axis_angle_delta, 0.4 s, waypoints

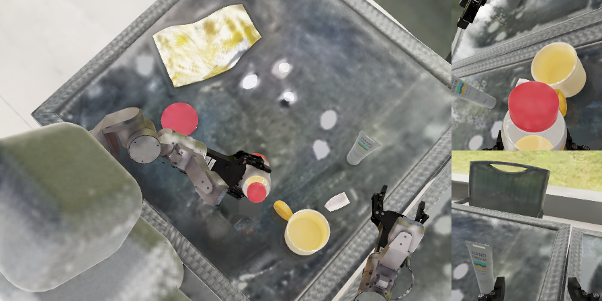R 464 -331 198, 92 27 -29, 28 -96 0, 70. L 317 -83 156, 37 -77 -52, -86 -7 -51, 59. Camera 51 -226 1322, 23 19 -96, 65 -76 0

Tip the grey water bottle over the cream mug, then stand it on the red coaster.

left position: 2.4 -3.8 0.0; rotation: 0.55 -0.83 -0.09 10.3; gripper: 1.8
